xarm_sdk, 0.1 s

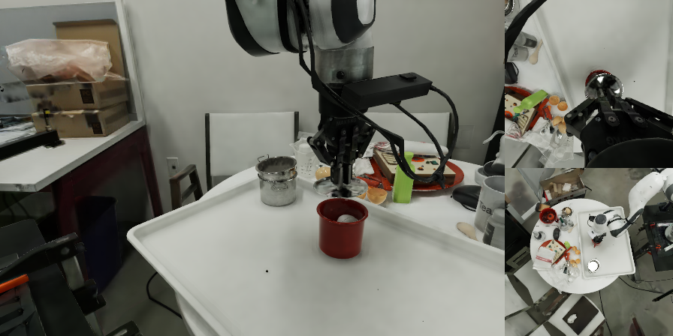R 613 -60 151, -1 -4 -100, -97 26 0, 12. Camera 158 -363 403, 59 70 -39, 75 -66 -6
arm.set_servo_cartesian([613.4, -59.9, 150.8, -179.9, -2.2, -105.2])
arm.set_gripper_position(121)

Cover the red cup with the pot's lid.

arm.set_servo_cartesian([614.9, -62.8, 134.0, -180.3, 0.2, -104.0])
arm.set_gripper_position(0)
